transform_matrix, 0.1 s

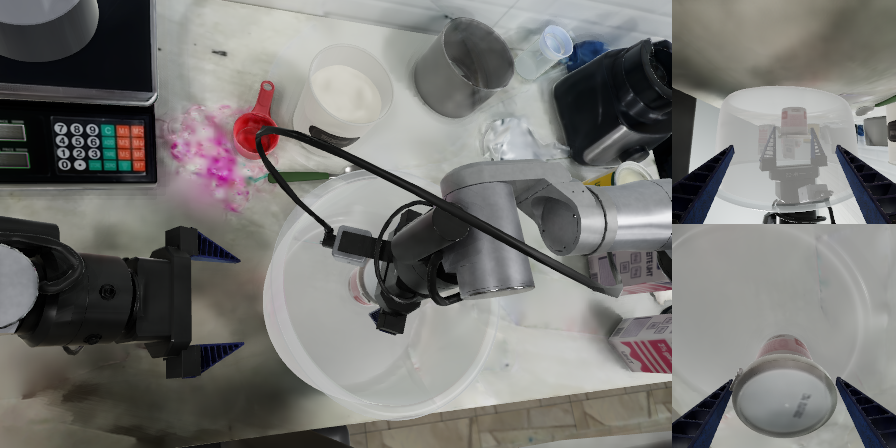R 253 -104 62, 1 0 -100, 94 -34 1, 103. L 226 116 92, 1 -81 -58, 100 1 0, 103. Camera 152 196 708, 26 -33 -91, -8 -94 32
right matrix: 0.341 0.940 0.009 0.253 0.940 -0.342 0.003 -0.104 0.006 0.007 -1.000 0.062; gripper: 0.103
left matrix: -0.006 1.000 0.013 0.226 0.580 0.014 -0.815 0.116 -0.815 0.002 -0.580 0.092; gripper: 0.103

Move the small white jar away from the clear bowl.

right matrix: 0.341 0.940 0.001 0.251 0.940 -0.341 -0.005 -0.104 -0.004 0.002 -1.000 0.060; gripper: 0.063
